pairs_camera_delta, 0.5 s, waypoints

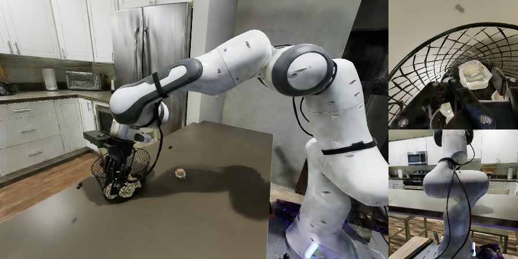R -276 194 525, -23 97 -3, -74 -15 65, 49. Camera 408, 7 -94 -34

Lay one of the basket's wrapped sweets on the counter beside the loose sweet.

position x=+2 y=-3 z=+0 rotation rx=-0.2 ry=+0.0 rz=+0.1 grip=-1
